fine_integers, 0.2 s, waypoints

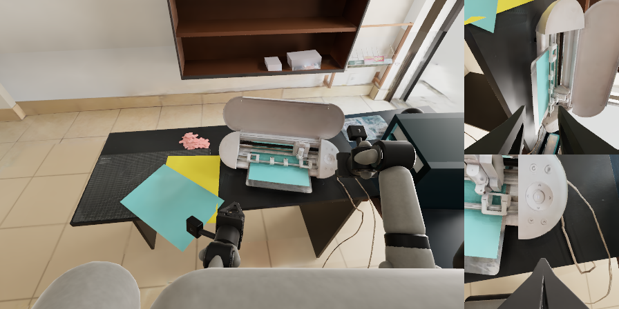R 522 -277 145, 57 -5 -82, -6 -100 1, 0. L 396 56 111, 92 -18 -34, 33 -6 94, 29. Base. Camera 66 58 687, 69 1 -73, 1 -100 -1
52152,-27708,14541,29692,-912,9294,0,39627,5579,11050,15634,12866,9053,2930,0,0,0

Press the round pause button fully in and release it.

52147,-27709,14525,29678,-900,9291,0,39612,5557,11058,15655,12867,9057,2974,886,413,-64
